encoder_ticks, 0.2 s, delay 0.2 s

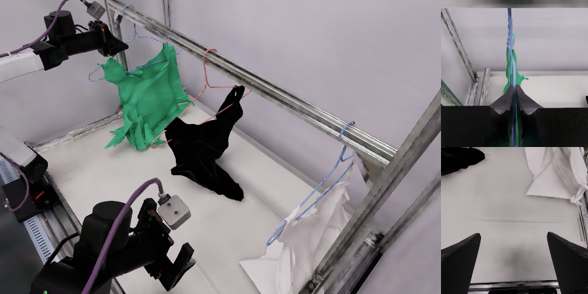R joints 27 26 54 -59 24 15, 166 -294 264, 88 -2 -47, -3 -100 -3, 88. L joints 12 73 73 0 12 0, 430 362 400, 100 -1 -2, -1 -100 0, 4. Camera 16 -552 820, 52 52 -68, 73 -68 4
2350,2339,2660,1380,2326,2215,88,2184,2883,2875,2052,2190,2045,4

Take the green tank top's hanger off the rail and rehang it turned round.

2350,2339,2660,1380,2326,2215,88,2185,2894,2933,1998,2192,2044,0
